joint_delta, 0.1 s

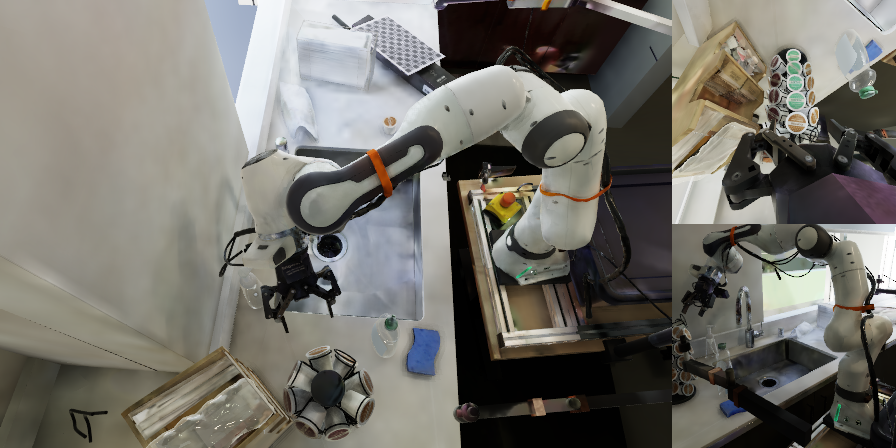R joints -19 23 35 -91 31 105 -104, 598 274 309, -20 66 -73, -96 -30 0, 89. Camera 555 485 1162, -2 -45 -89, -100 3 0

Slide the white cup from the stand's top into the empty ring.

R498496501497502498498499
